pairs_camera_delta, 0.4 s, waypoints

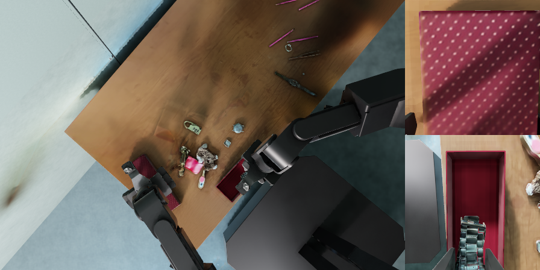R 130 96 883, -25 36 90, -72 -69 8, 23. L -155 138 957, -19 -19 96, 81 -58 5, 86. Camera 981, 0 -9 -100

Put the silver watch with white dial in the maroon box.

R: position x=+2 y=+1 z=+0 rotation rx=+1.2 ry=-0.1 rz=-0.2 grip=-18 | L: position x=+2 y=-1 z=+0 rotation rx=+0.3 ry=-0.3 rz=-0.1 grip=+1
